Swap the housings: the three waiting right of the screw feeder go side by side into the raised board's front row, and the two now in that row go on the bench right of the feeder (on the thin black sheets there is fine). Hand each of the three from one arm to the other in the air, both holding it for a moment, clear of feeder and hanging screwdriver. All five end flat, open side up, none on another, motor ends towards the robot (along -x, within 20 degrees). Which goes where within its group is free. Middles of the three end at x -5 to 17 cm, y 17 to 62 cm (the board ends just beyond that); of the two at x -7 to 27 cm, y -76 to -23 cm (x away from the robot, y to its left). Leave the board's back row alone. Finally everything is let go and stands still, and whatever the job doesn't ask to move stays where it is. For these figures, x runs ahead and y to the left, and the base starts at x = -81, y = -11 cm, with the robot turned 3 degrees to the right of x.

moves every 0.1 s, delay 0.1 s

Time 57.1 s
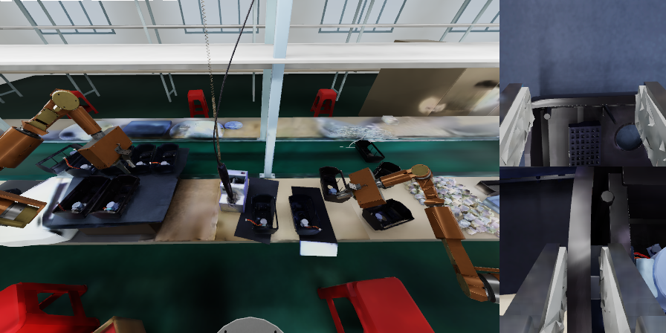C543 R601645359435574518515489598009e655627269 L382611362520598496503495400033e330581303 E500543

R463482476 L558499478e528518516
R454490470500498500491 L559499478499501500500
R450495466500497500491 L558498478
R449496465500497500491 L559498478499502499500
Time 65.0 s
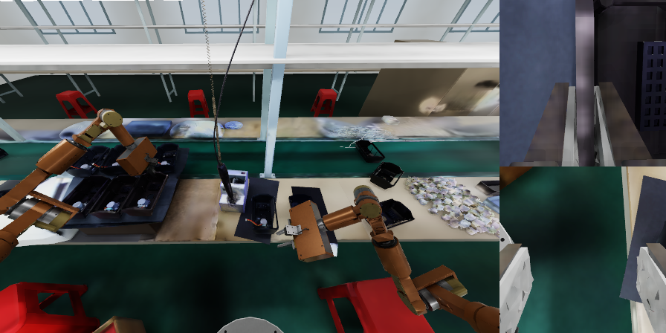C543 R531638304433574504499494600033e627641262 L391631373520598496501496400003e341590307 E500543

R561516507 L500510500
R558516506 L500507500
R555515506 L500505500
R545512505
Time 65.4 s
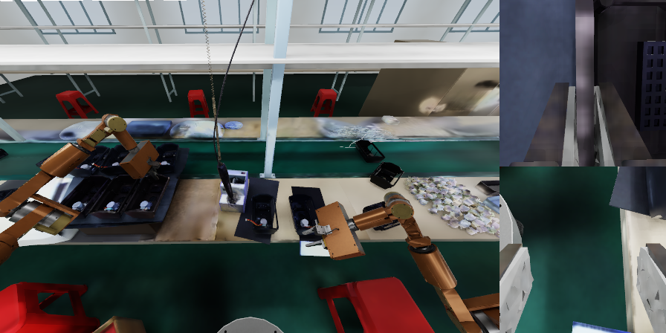C543 R556644307433574504498493600033e647637251 L391634373519598496501496400003e341592306 E500543

R536509503
R525506502
R515504501
R507502501
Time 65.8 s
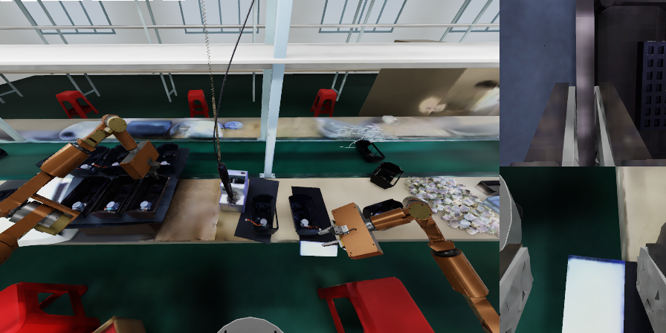C543 R567646308433574504499494600033e656633244 L391634373519598496501496400003e341592306 E500543

hold
hold
hold
L500500500501500500514
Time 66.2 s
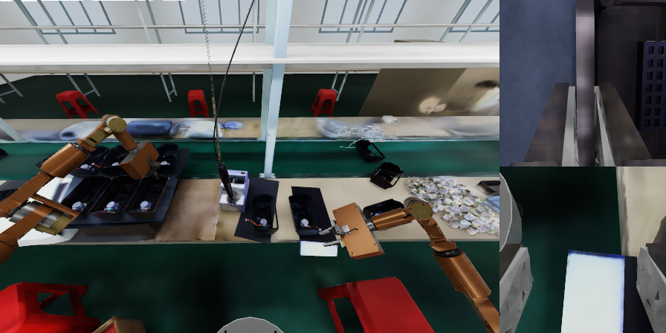C543 R567647308433574504499494600033e657633244 L391634373520598496501496400003e341592306 E500543

L500499500501500500506
hold
hold
hold
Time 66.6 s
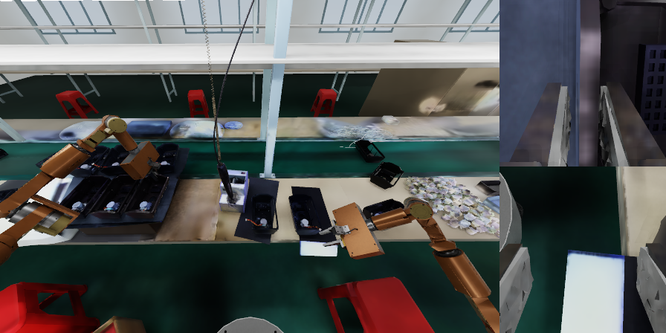C543 R567647308433574504499494600033e657633244 L391635373520598496501496400008e341592305 E500543

hold
hold
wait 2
L500494500
L499488500
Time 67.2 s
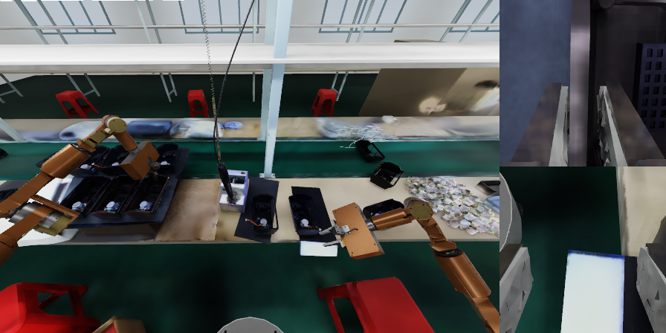C543 R567647308433574504499494600033e657633244 L391634373520598496501496400008e341592306 E500543

L496477499500500500525
L495467498500500500525
L492461490500501500506
L490459483
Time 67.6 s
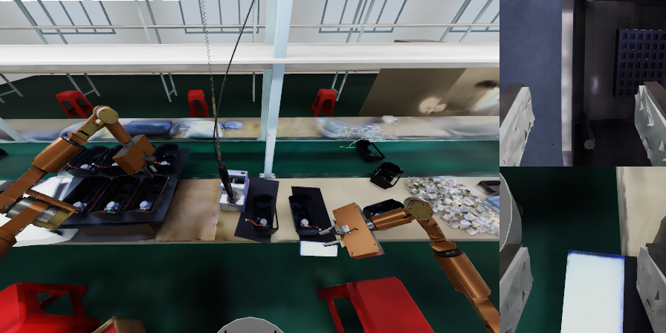C543 R568647308433574504499494600033e657633244 L389622371519598496501496400033e339587307 E500543

L488461476
L487464470
L488469471
L489473474
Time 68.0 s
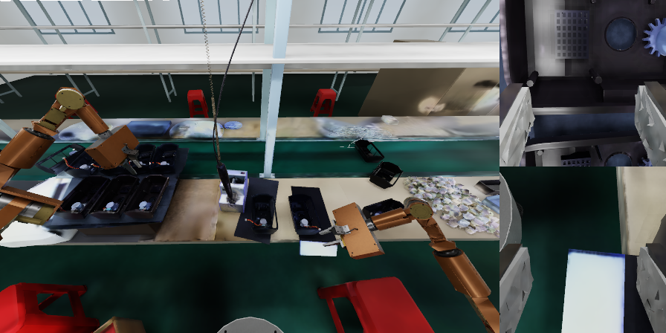C543 R567647308433574504499494600033e657633244 L384606359520598496501496400033e333583304 E500543

L492481482e494499495
L495488489e498501497
L498495495
hold
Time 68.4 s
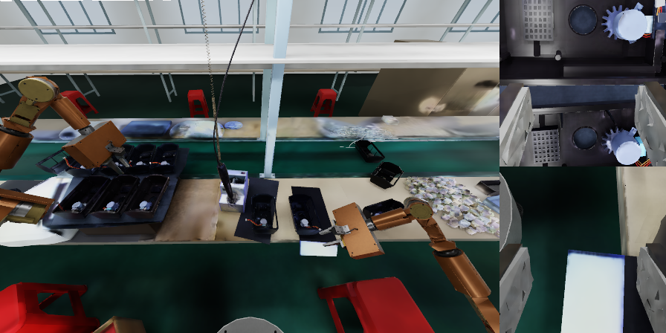C543 R567647308433574504499494600033e657633244 L382600353520598496501496400033e330582303 E500543

hold
hold
hold
hold
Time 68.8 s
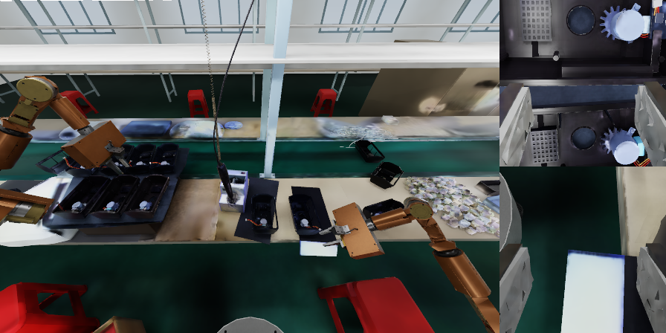C543 R567647308433574504499494600033e657633244 L382600353520598496500496400033e330581303 E500543

hold
hold
hold
hold
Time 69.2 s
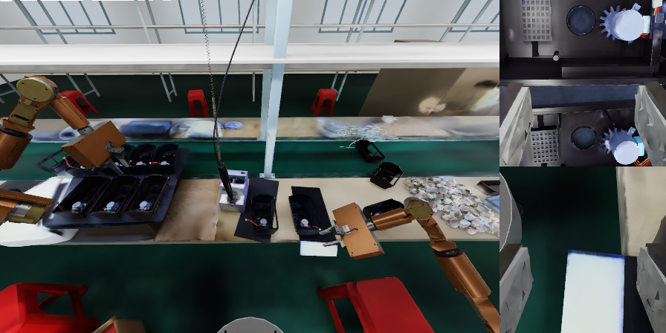C543 R567647308433574504499494600033e657633244 L382600353520598496500496400033e330581303 E500543

hold
hold
hold
hold
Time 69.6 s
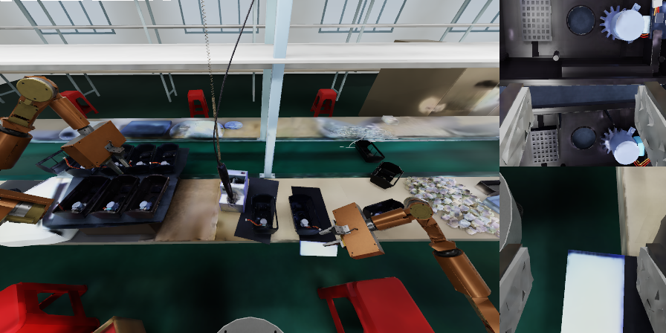C543 R567647308433574504499494600033e657633244 L382600353520598496500496400033e330581303 E500543

done
